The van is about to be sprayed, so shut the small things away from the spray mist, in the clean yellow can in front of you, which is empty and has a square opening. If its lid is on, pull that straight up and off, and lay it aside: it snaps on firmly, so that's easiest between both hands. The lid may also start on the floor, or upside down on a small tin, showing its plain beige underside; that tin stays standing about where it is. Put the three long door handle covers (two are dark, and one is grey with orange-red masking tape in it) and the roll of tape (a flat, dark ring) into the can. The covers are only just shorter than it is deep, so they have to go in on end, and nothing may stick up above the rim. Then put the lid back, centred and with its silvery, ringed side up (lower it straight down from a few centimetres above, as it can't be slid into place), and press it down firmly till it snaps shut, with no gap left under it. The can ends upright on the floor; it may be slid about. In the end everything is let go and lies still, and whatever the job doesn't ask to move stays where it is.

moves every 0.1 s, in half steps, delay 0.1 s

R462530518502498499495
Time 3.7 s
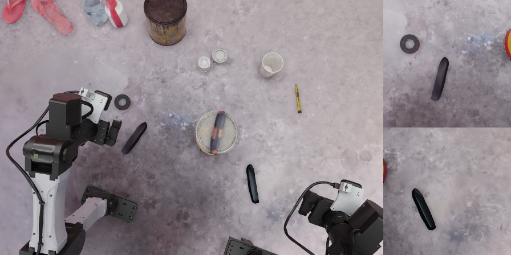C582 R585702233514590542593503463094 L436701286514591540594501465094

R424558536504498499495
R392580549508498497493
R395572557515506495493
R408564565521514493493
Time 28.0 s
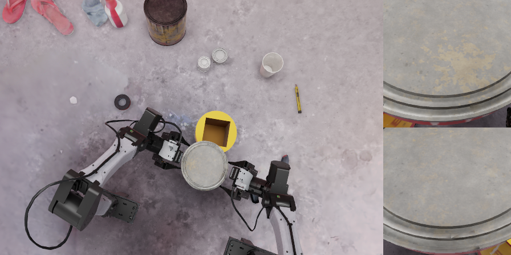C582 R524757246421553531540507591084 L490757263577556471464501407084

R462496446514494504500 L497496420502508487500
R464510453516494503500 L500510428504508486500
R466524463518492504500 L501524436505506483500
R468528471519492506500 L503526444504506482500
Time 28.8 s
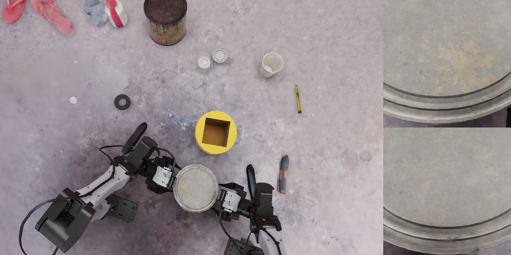C582 R517771226422558525537510592084 L482771243573562471466497406084

R487554530527496505500 L533550503514506474500
R489550534529496504500 L535546509514506474500
R487548536531494504500 L535548509516504473500
R489548540534494505500 L536546513519504470500
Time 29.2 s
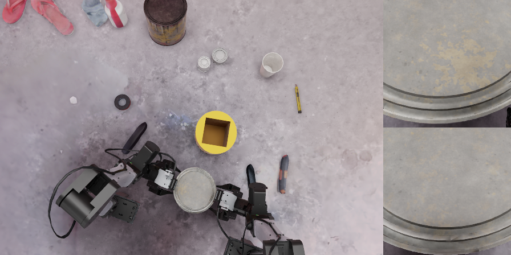C582 R516785224423560521536513592084 L481785241571564471467494406084

R489542540534494505500 L536540513519504470500
R489544540534496507500 L537540514518506468500
R490544544537496508500 L539542520520506467500
R489528546535496509500 L537526521518506468500
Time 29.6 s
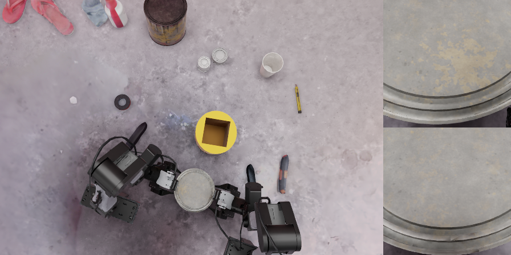C582 R516798223424562520535513593084 L480798239570565471467494406084

R487524552538496512500 L545524524519508464500
R482524557541494515500 L552524526519510459500
R484540550536494513500 L544538522516508462500
R487540547534494511500 L539538520518508466500
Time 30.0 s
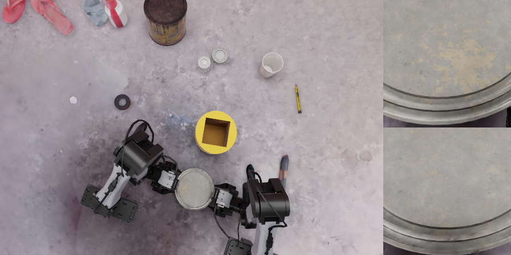C582 R516810223424562521536513593084 L480810239570566472467494406084

R490526544533496509500 L536524519516506467500
R491520541531496508500 L532518518515506469500
R494510536528498507500 L529508515513506472500
R494506532524498506500 L524504513512504474500
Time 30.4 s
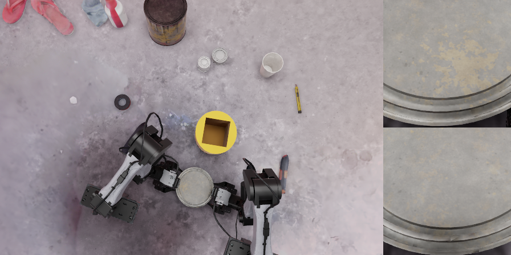C582 R517820224425562522536511593084 L481820241570566474468496405084

R497502527522500507500 L520500510511504477500
R497502522519500506500 L515500507510504480500
R503498516515502501508 L508496506506502487508
R508500510508504497509 L499498504504500494508
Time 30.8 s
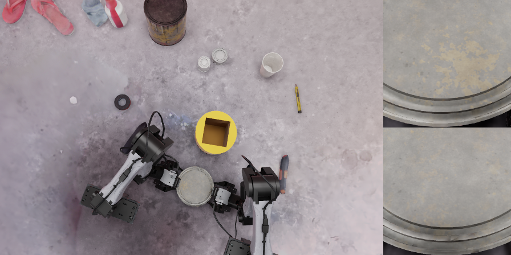C582 R517823225425562524537508593085 L481823242571566475468499405085

R525500504507504495506 L483498510504500494505
R540498494506504498500 L466498518504498494500
R553498483 L453498523504498494500
R558498473 L446498528503496497500
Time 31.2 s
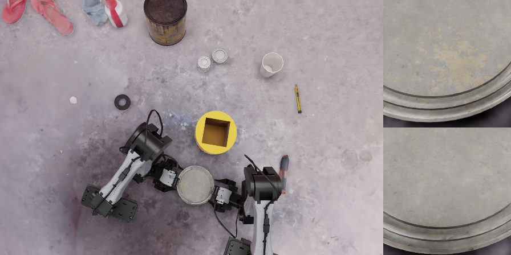C582 R520823228426561528537503593092 L480823242573564475467500406091

R544466463 L454466521
R530432460493496498500 L466430517506500498500
R522404456492496501500 L467404510
R517396445487498505500 L461398499
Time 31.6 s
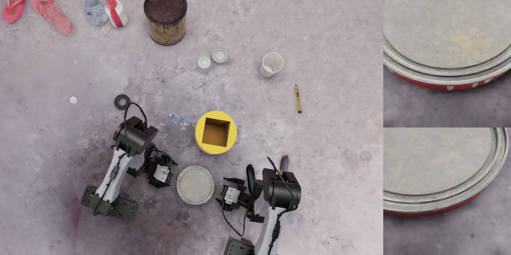C582 R527817231428561533538496592092 L476816248574563477467504406091

R509440435479500506500 L462438488494498506500
R498478429475500507500 L467476480490496508500
R492506429473500508500 L472504474488496508500
R494508436475502507500 L474510480490494508500
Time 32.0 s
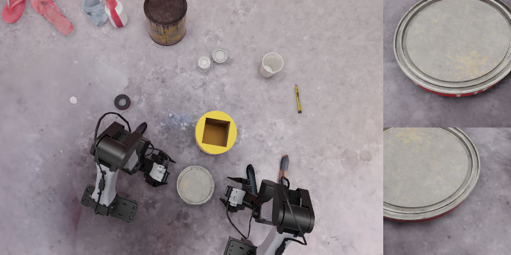C582 R530805231428561533537493593092 L474804249575563477466507406091

R496506446479502507500 L478510487494494506500
R497504450483504506500 L480508490495494504500
R497502461485504505500 L483508493495494504500
R496502472491502503500 L487508494497496503500
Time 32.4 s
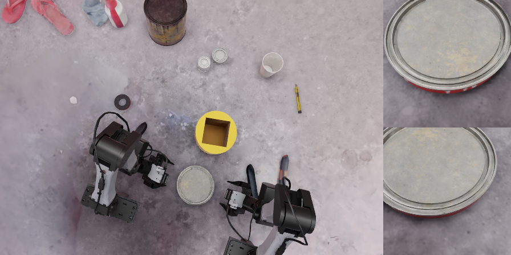C582 R530806226427562529537500593092 L472805247574563477467504406091

R498504488 L495506498
R501502496 L497504499
hold
hold
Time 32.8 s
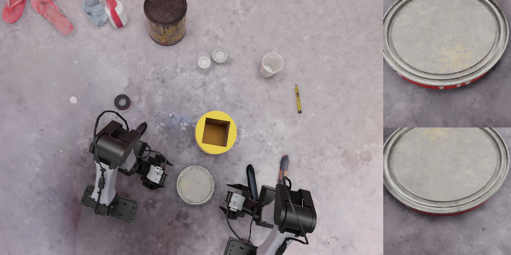C582 R529806223427562528538503593092 L471805246574563476468502405091

hold
hold
hold
hold
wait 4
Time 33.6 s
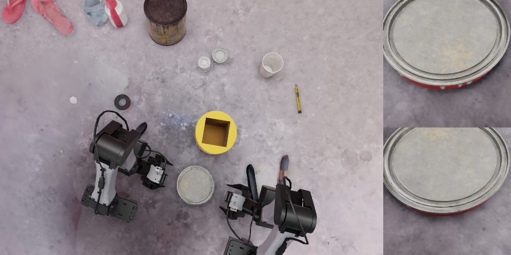C582 R529806223427562528538503593092 L471806247574563477468503405091

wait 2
R533500522481516490495
R569500543465532480495
R600500566451544469493
R617504577444550461493
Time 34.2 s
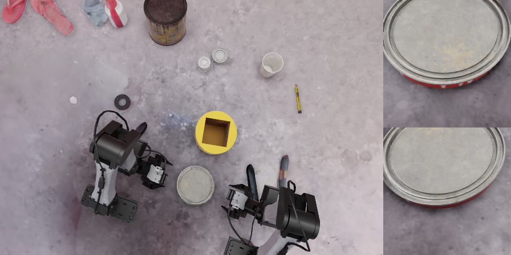C582 R534805226430566528545509589087 L471806247574564477468503405091

R617508560431554461493
R614512540423558462493
R616510535421560462493
R620504538422560460493
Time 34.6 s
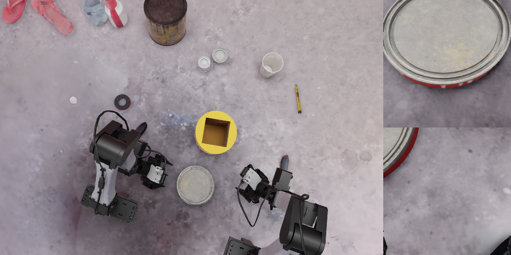C582 R550805239449582524566520572077 L471806247574564477468503405091

R622502537423560457493
R621506529421562458493
R619510517418562459493
R619506513418562459495
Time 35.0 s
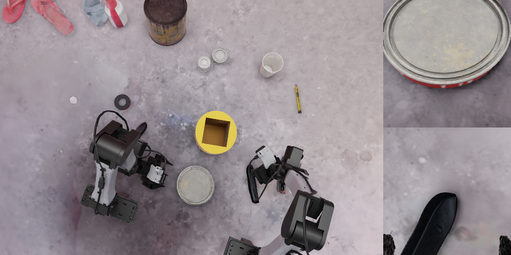C582 R568804252468594510586525545067 L471806247574564477468503405091

R619500513419562457500
R617494512419560457500
R612490505419560457500
R608488500419558457500
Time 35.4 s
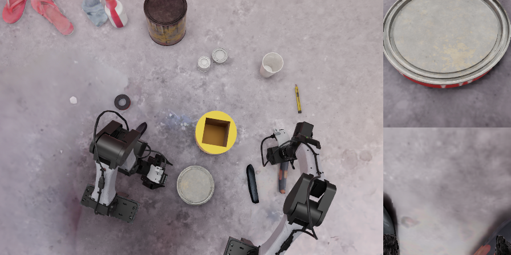C582 R583805261481598490597520515063 L471806247574564477468503405091

R585502472426548465500
R562516446434538470500
R528522418445524482500
R514524419459512485500
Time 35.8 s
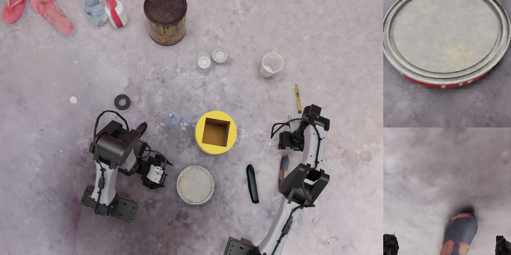C582 R597809268489594469599507485063 L471806247574564477468503405091

R508508440472504487500
R512500462480502486500
R521488488490500484500
R523486494492498484500
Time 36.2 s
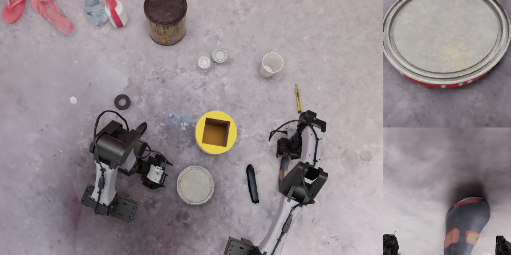C582 R595813260486590458598506480063 L471806247574564477468503405091

R523484494493498486500
R523484494493498486500
R519486493493498487500
R514490491492498490500
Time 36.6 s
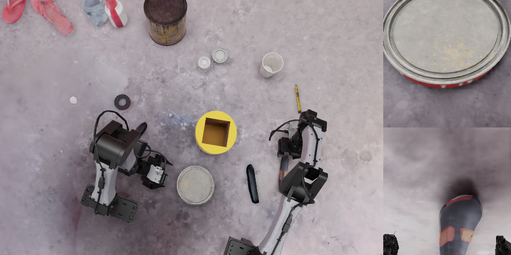C582 R597812261489590457598502480063 L471806247574564477468503405091

R507494491494498494500
R503496497
R499502498
R497504499
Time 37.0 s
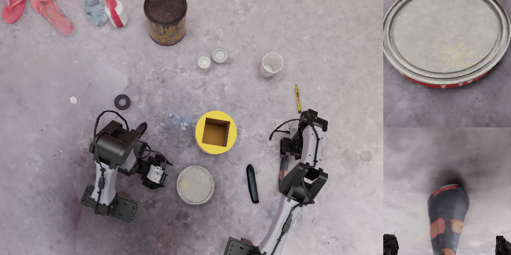C582 R599810260493589455598498481063 L471806247574564477468503405091

R495506498
R495508498
R495508498
R497508497
R497506497
R497506497
R497504499
R497504499
R497504499 L487500528494486519495
R497504499 L476500557488470538495
L467498586483458555493
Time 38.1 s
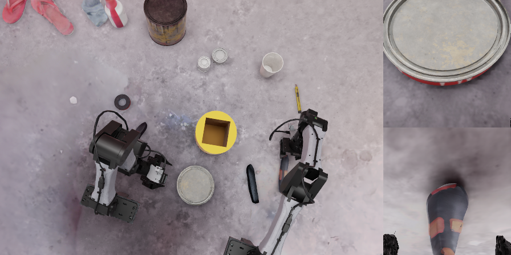C582 R599810259493589454598498481063 L470806247572566478470500405088

L463496600482452564493
L455500595476448570493
L444504581471446574493
L440502575467444575493
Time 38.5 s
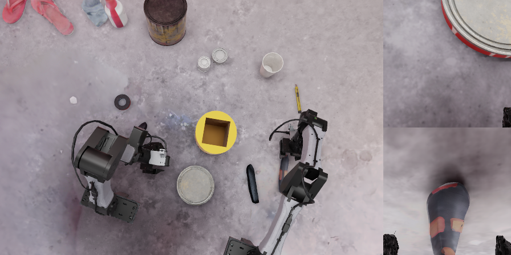C582 R599811259493588454598498481063 L465805263556582488493491401078

L436498578469442575493
R501520496503504501500 L437492580472442576493
R501540485502506499500 L435492579474442575493
R500550481 L432494571472442576493
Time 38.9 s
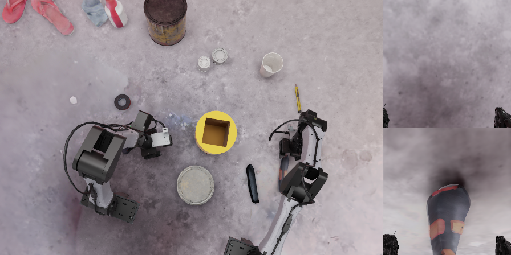C582 R598812258493588453598498481063 L459803277530595490524482404068

R502548489506506498500 L428500560468442577495
R509540501508506497500 L425498557467442580500
R510538503508504497500 L425492557467442580500
R508534504508504497500 L426486554469444579500
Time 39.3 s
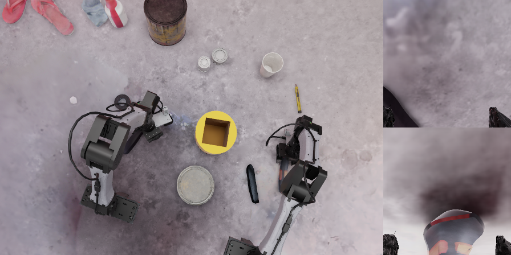C582 R597820254492588452598498480063 L453803291503599484554485417063

R505530502506504498500 L423482546469446579500
R505520502 L426498520471456568500
R505522502504504499500 L428514494473466556500
R505516502 L437524465479480542500
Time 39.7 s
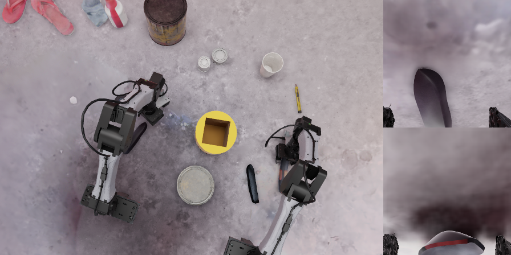C582 R598822254492588453598498480063 L448804303481594473576496435063

R505510502 L450526461483490529500
R505510502504504499495 L467510473490496520500
R505510502504504499495 L474500482493498515500
R503510503504504501493 L478496485494500513500
